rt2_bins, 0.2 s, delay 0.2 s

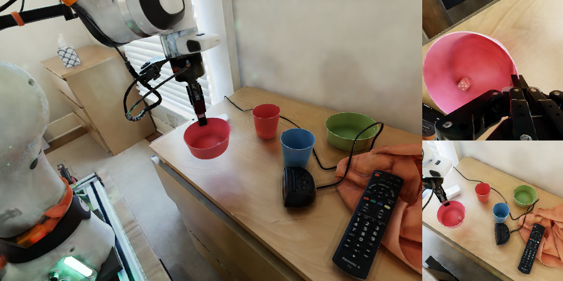R 372 66 115, -7 -17 -98, 40 90 -19, 3. Camera 136 -391 441, 38 70 -61, 79 -58 -18

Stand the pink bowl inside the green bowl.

0 141 119 134 128 128 128 255
